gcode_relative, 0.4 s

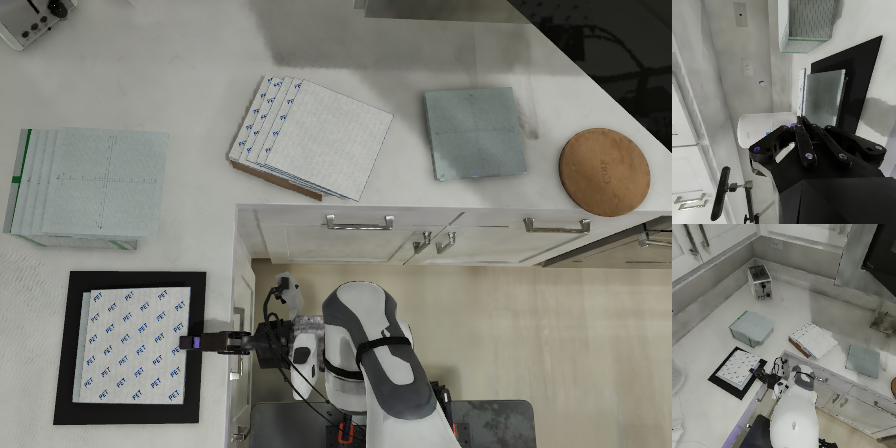R 321 368 107, 4 99 -10, -2 -10 -99, 2. Camera 299 193 990, 23 -7 -97, -2 -100 6

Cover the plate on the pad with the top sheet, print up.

G91 G1 X0.3 Y-0.7 Z1.2 A0.0 B0.2 C0.0 S0.3
